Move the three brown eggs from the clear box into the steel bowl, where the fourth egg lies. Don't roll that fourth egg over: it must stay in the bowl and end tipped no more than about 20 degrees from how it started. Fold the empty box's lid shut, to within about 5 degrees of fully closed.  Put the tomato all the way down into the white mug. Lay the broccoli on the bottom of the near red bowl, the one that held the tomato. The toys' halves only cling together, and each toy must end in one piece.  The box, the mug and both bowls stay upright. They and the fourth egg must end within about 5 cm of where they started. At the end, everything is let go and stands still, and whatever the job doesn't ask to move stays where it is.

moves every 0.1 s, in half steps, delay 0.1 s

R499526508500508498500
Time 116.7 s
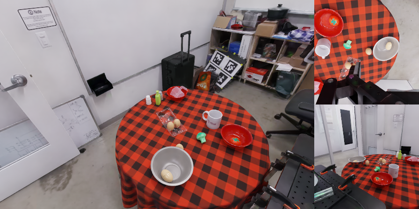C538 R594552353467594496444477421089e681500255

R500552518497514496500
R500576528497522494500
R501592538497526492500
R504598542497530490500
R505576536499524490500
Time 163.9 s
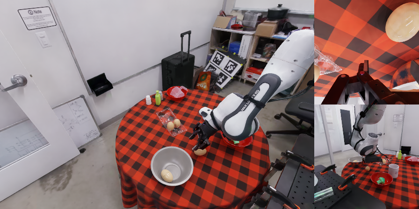C538 R530675379445584497506500400067e627535366

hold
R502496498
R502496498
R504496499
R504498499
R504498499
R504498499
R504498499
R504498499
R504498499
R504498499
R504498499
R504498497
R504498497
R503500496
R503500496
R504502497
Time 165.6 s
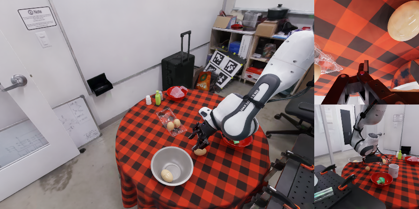C538 R530674379445583497506500400067e627536366

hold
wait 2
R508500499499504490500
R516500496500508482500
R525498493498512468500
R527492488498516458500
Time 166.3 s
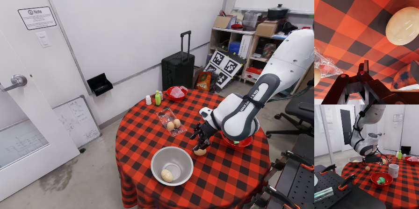C538 R533676379450586498504500400067e622532363

R528486486497518450500
R530480486499520448500
R532476486499522446500
R536480485497522448500
R534500485498522452505
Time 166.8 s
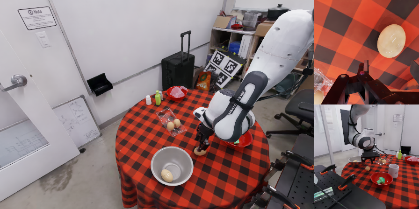C538 R539674377480598501493499400067e600518347

R531522488496520456505
R522544495496514468500
R510556501497510480500
R504560503496508488500
R503560504497506492500
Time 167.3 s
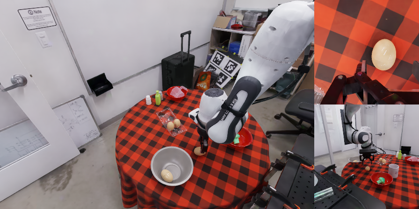C538 R543676375498600502486501401072e589515335

R499556504497504494500
R494552503497504494500
R490548501
R490548499
R490548499
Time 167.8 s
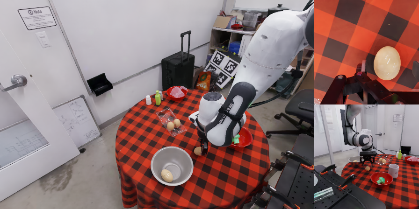C538 R544681375499600501484501401072e587518336

R492544499
R492538501
R490532501
R490530501
R490528501
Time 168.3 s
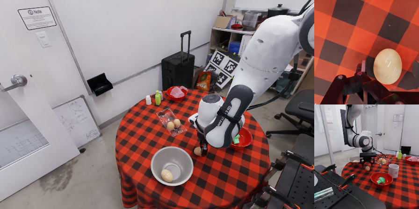C538 R544683375500600500484500401072e585521337

R492526499
R494520501
R496510501
hold
R500496502
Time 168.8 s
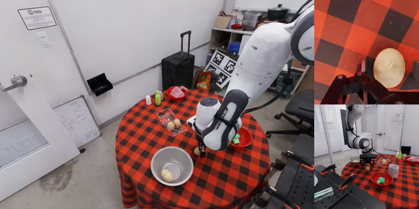C538 R543687375501600500483500401072e583524337

R502494500
R504494497
R504494497
R503494496
R503494496
R503494496
R503494496
R503494496
R503494496
R503496496
R503496496
R504498497
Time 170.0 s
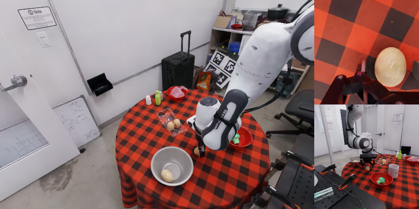C538 R543687375501600500483501401072e584524337

hold
hold
hold
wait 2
R498500500500498500460
R498500500500498500460
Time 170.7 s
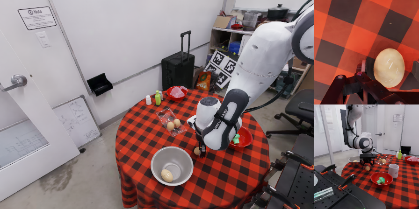C538 R543686375501600500483500401069e584523337

R498500500500498500460
R498500500500498500460
R498500500500498500460
R498500500500498502460
R498500500500500502460
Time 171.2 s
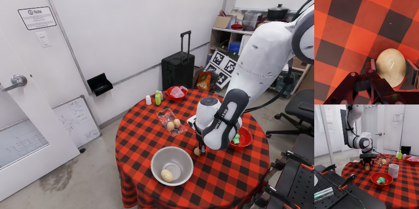C538 R543686375501600500483500401047e584523337

R498500500500498502460
hold
hold
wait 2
R500470502
R500438502
